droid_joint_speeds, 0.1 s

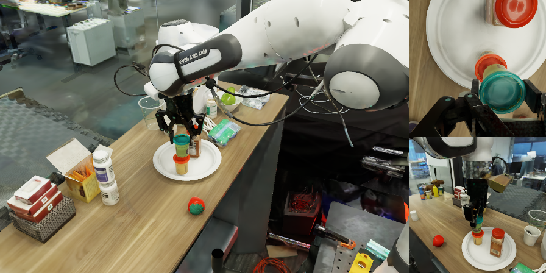R joints 31 30 -42 -99 22 119 -125, 647 -59 120, -2 0 -100, -96 -27 2, 51. Camera 201 630 702, 39 -72 -57, -88 -47 0

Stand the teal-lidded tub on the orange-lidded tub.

[0.00, 0.03, 0.00, -0.02, 0.02, 0.03, -0.01, 0.87]
